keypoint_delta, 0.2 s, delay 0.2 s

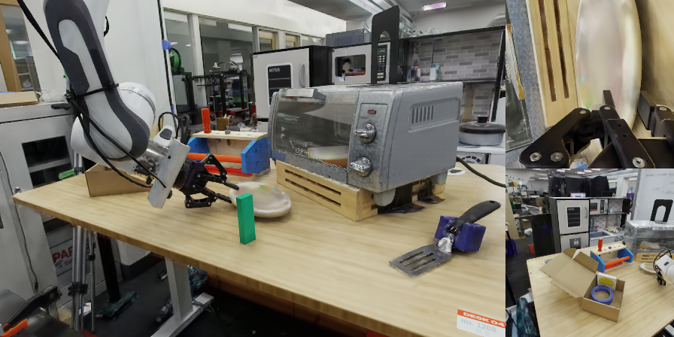R -71 264 698, 81 53 24, -51 85 -14, 26. Camera 296, -2 29 96, 100 7 0

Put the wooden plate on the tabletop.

R473497491503497501498504500
